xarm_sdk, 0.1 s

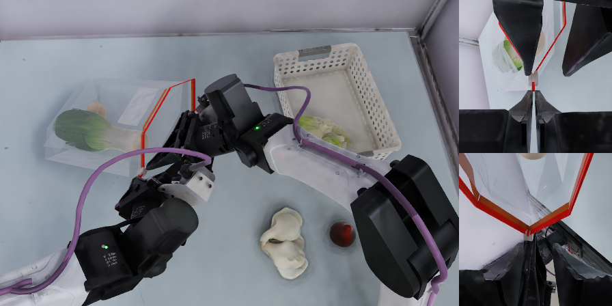R 298 90 155, 5 86 -51, -28 -48 -83, 32. L 272 124 156, 92 5 -39, -28 -61 -74, 2. Camera -8 -25 809, 45 -2 -89, -4 -100 0
right.set_servo_cartesian([297.8, 90.5, 154.6, -121.3, 12.7, -10.6])
right.set_gripper_position(326)
left.set_servo_cartesian([271.8, 123.9, 156.3, -117.7, -32.9, -70.7])
left.set_gripper_position(18)

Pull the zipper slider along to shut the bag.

right.set_servo_cartesian([304.5, 97.3, 169.1, -119.0, 11.0, -10.6])
right.set_gripper_position(325)
left.set_servo_cartesian([271.6, 127.6, 162.5, -116.8, -32.3, -71.3])
left.set_gripper_position(0)
